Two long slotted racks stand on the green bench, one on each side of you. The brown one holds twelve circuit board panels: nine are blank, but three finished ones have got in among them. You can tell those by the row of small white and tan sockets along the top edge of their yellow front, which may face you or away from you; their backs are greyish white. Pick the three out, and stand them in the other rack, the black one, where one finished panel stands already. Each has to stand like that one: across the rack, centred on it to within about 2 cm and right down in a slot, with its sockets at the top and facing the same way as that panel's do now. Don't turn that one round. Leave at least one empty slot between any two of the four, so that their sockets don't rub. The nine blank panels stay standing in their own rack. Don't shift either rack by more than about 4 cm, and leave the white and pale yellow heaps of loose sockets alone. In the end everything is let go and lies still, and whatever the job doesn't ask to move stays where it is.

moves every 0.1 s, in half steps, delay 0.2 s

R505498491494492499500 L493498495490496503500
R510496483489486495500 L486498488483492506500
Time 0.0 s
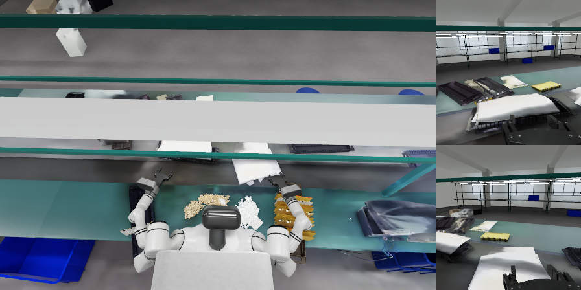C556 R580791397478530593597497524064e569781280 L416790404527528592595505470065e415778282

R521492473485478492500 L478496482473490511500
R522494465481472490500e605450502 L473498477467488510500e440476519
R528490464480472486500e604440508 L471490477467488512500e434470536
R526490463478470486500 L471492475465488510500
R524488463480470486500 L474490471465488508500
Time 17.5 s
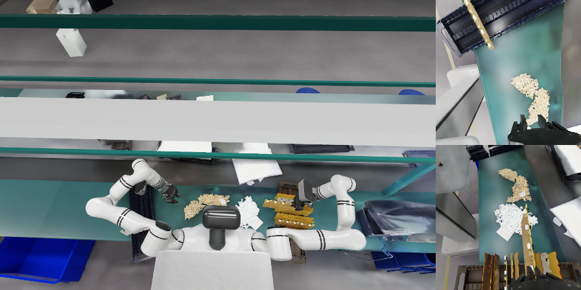C556 R591779346462592505514501599006e616715292 L442773351530595494518500598028e381711322

R426498503 L523494505
R456500501 L515496504
R456498503500500500495 L519496504
R440500503 L525496505500502500500
R442498503 L523494505
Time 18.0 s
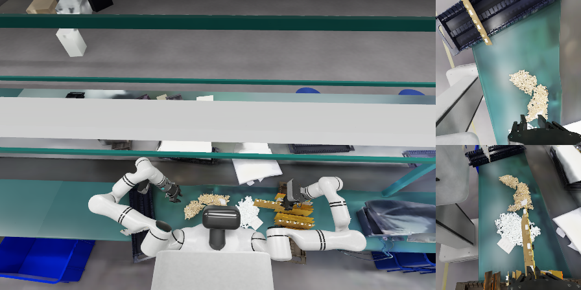C556 R578779347461592506515500599006e616715292 L446772352530595494519500598028e383710325

R444498503 L521494506
R434498504 L523496505
R452496502 L517496506
R454496503 L509498505
R444500503
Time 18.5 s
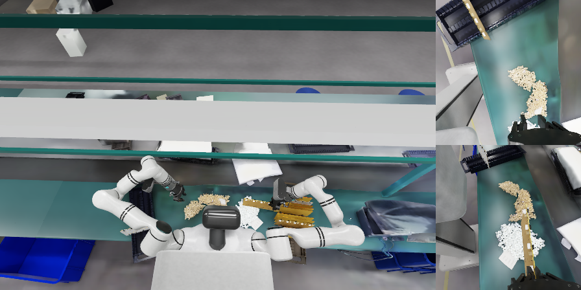C556 R562779347461592505516501599006e616714296 L451771353530595494520500598028e385710329

R436498504502500500495
R438498503
R440496503e491506547
R442496505e488508550
R444498503
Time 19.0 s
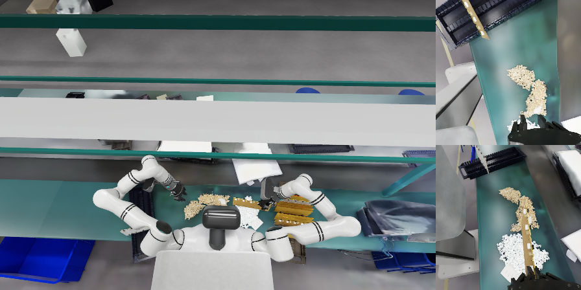C556 R548779348462592506518501598006e614713305 L451771353530595494520500598028e386710330

R446498504
R448498504
R448498502
R450498502
R450498502
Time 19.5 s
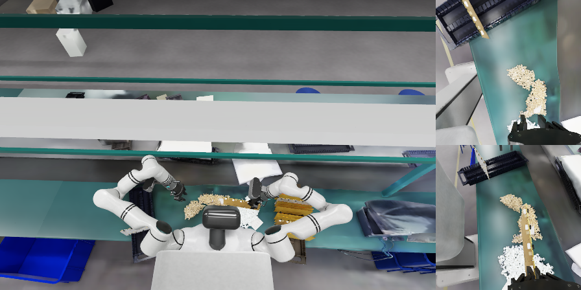C556 R535779348462592506518501598006e610714317 L451771353530595494520500598028e386710330

R450498502502500500495
R450498502
R452496502
R452496502
R450498502
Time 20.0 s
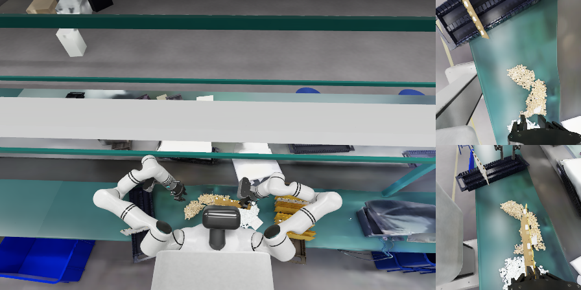C556 R523779349462592507519501598006e603713329 L451771353530595494520500598028e386710330

R450498502
R450498502
R448498502
R448498500
R446498500
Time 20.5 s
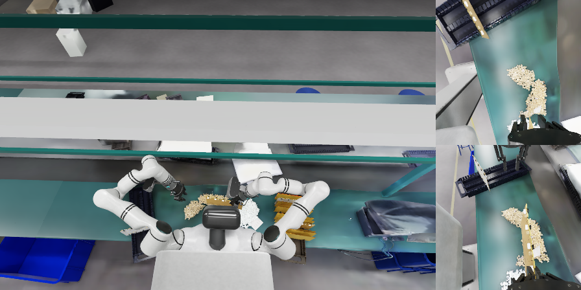C556 R511779349462592507519501598006e594712339 L451771353530595494520500598028e386710330

R446498500500500502495
R444498501
R442498501e438508534
R438498501e433506530
R435500498
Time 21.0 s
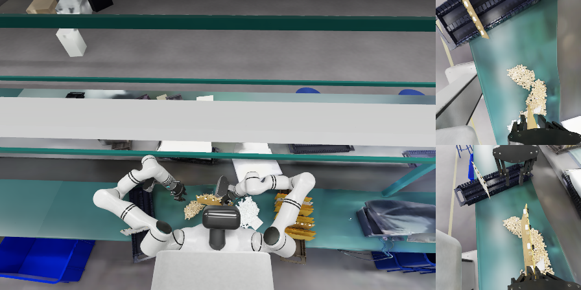C556 R497779350462592507520501598006e581712347 L451771353530595494520500598028e386710330

R434500500500500500495
R428498501
R425498499
R453498495
R459500497
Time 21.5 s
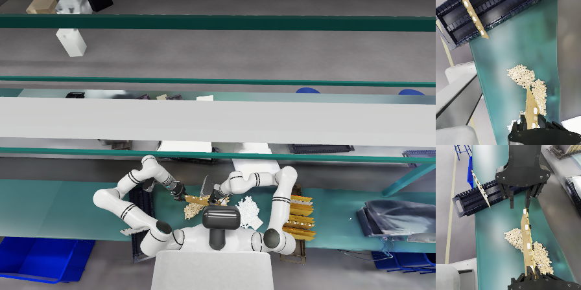C556 R481779351462592507520501598006e565712353 L451771353530595494520500598028e386710330

R458500501
R456500499
R464500498500500500495
R478500499
R480498498
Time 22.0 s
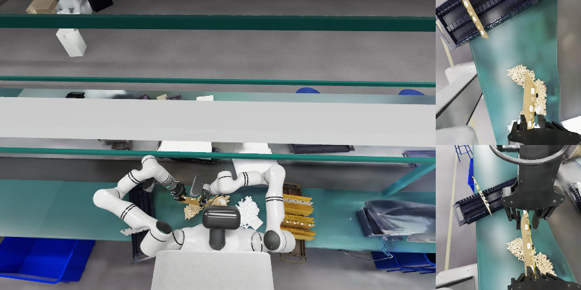C556 R470779351461592507520501598006e553711354 L451771353530595494520500598028e386710330

R482500500
R482500498
R484500500
R484498500
R484500500
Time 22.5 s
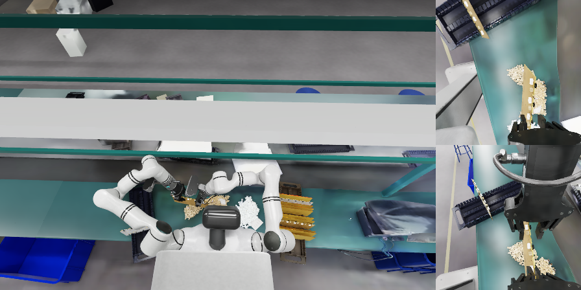C556 R465779351462592507520501598006e548711354 L451771353530595494520500598028e386710330

R486500500e482510500
R492500499
hold
hold
hold
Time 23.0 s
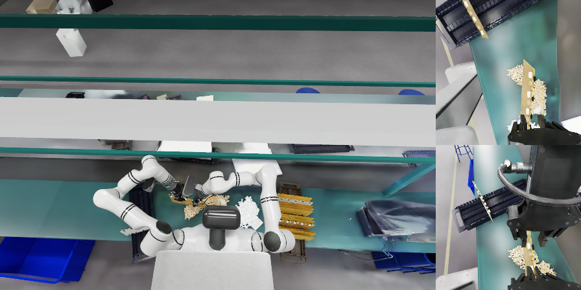C556 R462779351462592507520501598006e545712354 L451771353530595494520500598028e386710330

hold
L506516497
L511534495
L513540492
L513536494
L508520497500502500473
L502506498500502500473
